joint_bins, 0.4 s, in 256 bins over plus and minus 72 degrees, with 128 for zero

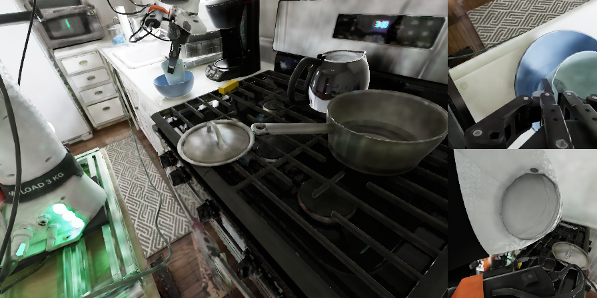R joints 9 17 22 -121 27 127 41, 418 355 117, -33 35 -88, 49 86 15, 6. Camera 153 -471 360, 37 70 -61, 83 -54 -12

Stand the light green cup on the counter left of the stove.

127 119 128 131 129 117 131 0
